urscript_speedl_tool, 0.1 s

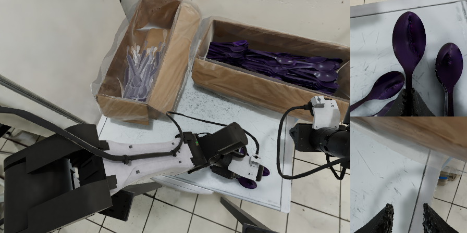R 304 500 120, 1 91 41, 100 0 -3, 29. L 146 551 37, 67 73 -15, -35 12 -93, 6. Camera 613, -10 93 34, 99 11 0

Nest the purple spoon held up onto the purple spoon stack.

speedl(in_tool([0.000, 0.000, 0.000, 0.00, 0.00, 0.00]), a=5) # right
rq_move(176) # right
speedl(in_tool([0.001, 0.003, 0.003, 0.00, 0.00, 0.00]), a=5) # left
rq_move(255) # left
